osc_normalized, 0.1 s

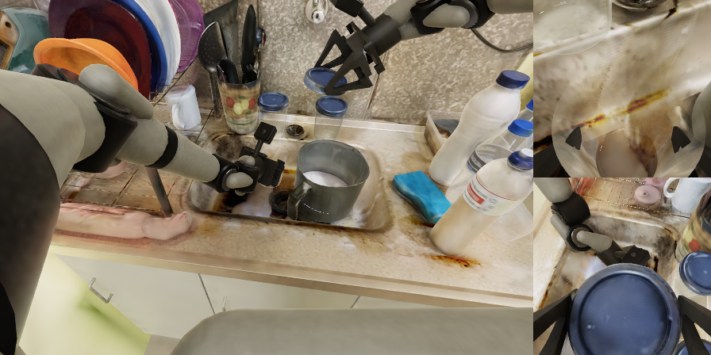R 557 -60 235, -4 76 -65, 100 8 3, 84. L 600 39 -33, 71 -44 -55, -53 -85 0, 72. Base. Camera 65 60 462, 70 -2 -72, -1 -100 1

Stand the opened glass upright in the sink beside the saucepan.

[0.000, 0.000, 0.000, 0.000, 0.000, 0.000, -0.51, 0.004, -0.009, -0.001, 0.000, -0.009, 0.007, -0.21, 0.000, 0.000, 0.000]
